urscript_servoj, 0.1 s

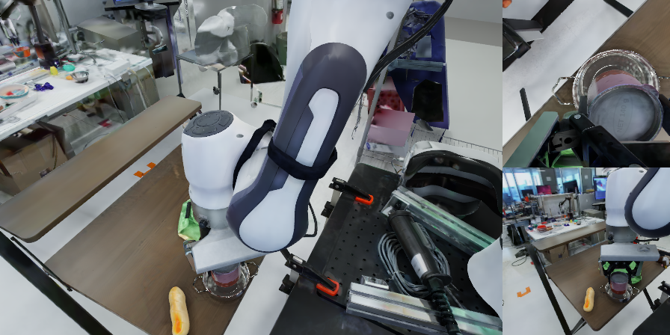R joints 22 33 1 -131 -3 163 64, 466 211 67, -3 -1 -100, 62 78 -2, 66. Camera 231 478 630, 41 -64 -65, -84 -54 0
servoj([0.3903, 0.5709, 0.0218, -2.2828, -0.0531, 2.8500, 1.1257])
rq_move(63)

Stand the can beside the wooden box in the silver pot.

servoj([0.3984, 0.5951, 0.0148, -2.2861, -0.0571, 2.8966, 1.1329])
rq_move(181)
